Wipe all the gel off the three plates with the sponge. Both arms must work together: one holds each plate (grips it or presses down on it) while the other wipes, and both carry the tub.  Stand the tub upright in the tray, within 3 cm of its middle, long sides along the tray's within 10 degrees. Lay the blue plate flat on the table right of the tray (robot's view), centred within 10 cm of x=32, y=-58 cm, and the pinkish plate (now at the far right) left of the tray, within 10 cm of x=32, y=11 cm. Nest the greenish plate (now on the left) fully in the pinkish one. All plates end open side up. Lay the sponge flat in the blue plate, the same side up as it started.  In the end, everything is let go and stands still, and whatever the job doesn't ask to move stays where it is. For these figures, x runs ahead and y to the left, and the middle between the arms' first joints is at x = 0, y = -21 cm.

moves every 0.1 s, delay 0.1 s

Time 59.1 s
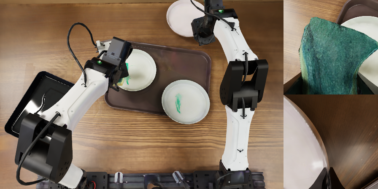C572 R554718387488593533529536411003 L472700341488588547596498528052

R494523492496501498499
R494520493496501498499
R494517492496500498499
R494516492497500498499
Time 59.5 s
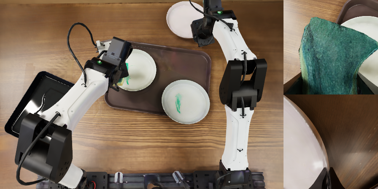C572 R554720387488594533529535411003 L472700341488588547596498528052

R494515493497500498499
R494515492497500498499
R495511494497500499499
R498508496
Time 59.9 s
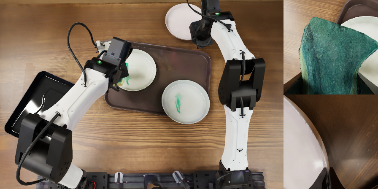C572 R552722386489594531530533411003 L472700341488588547596498528052

R501505498
R501503499
R502503498
R502503498
R501503498
